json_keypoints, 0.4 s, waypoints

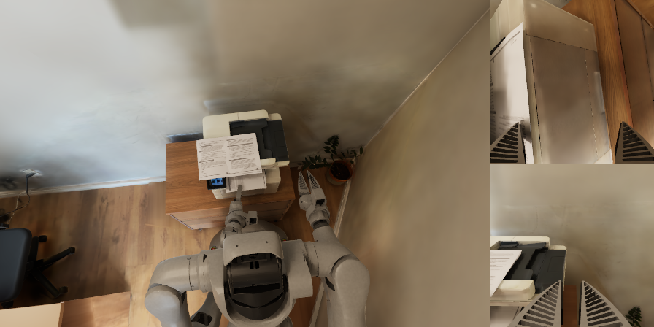R 340 -259 423, 93 0 -37, 1 -100 1, 22. L 335 26 172, 69 -13 -72, -71 10 -70, 120. Camera -5 8 1465, 38 -2 -93, -10 -100 -2
{"right": {"points": [228.1, -259.5, 467.6, 339.5, -238.3, 423.0, 339.7, -280.3, 423.4]}, "left": {"points": [252.3, 41.2, 258.1, 284.8, 32.6, 123.4, 384.2, 18.6, 220.8]}}

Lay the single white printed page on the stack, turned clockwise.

{"right": {"points": [228.1, -259.5, 467.6, 339.5, -237.2, 423.1, 339.8, -281.3, 423.4]}, "left": {"points": [245.8, 42.6, 241.3, 335.0, 22.8, 136.8, 379.7, 18.4, 268.8]}}
